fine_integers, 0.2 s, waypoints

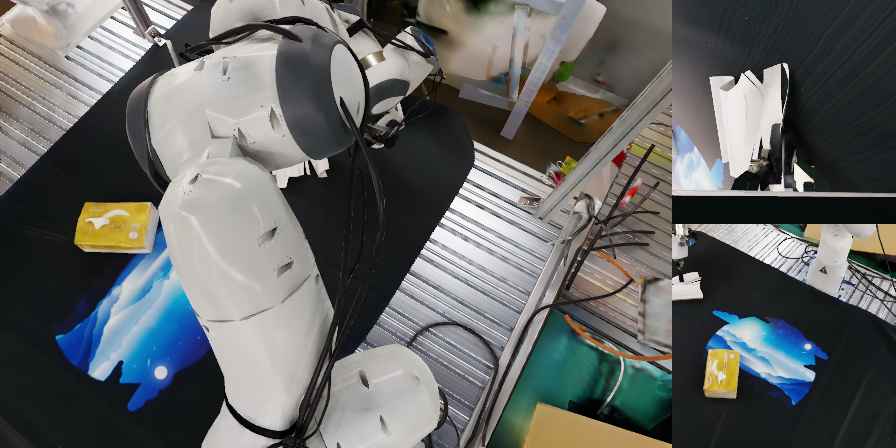R 444 329 18, -41 44 -80, 49 -64 -59, 0. Camera 12 -28 859, 33 25 -91, 55 -83 -3
44378,32899,1768,-23941,-8362,3363,44

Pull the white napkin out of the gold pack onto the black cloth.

45107,33748,2418,-23464,-8536,2956,1640
